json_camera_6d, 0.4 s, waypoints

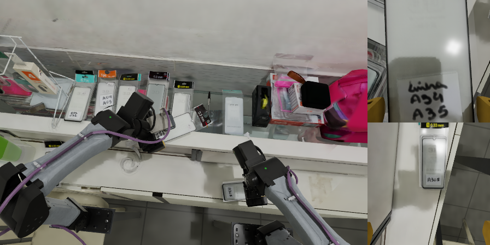R 229 202 788, 17 31 93, 10 94 -33, 93. L -89 36 806, 43 15 89, 34 88 -32, 74. Camera 879, 1 -36 -93
{"right": {"position": [0.229, 0.202, 0.788], "rotation": [0.980, -0.150, -0.129, 0.100, 0.938, -0.331], "gripper": 0.093}, "left": {"position": [-0.089, 0.036, 0.806], "rotation": [0.834, -0.441, -0.331, 0.340, 0.884, -0.319], "gripper": 0.074}}

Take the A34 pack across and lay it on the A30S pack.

{"right": {"position": [0.219, 0.181, 0.737], "rotation": [0.982, -0.180, -0.062, 0.146, 0.920, -0.364], "gripper": 0.093}, "left": {"position": [-0.064, 0.053, 0.813], "rotation": [0.858, -0.354, -0.372, 0.220, 0.908, -0.356], "gripper": 0.068}}
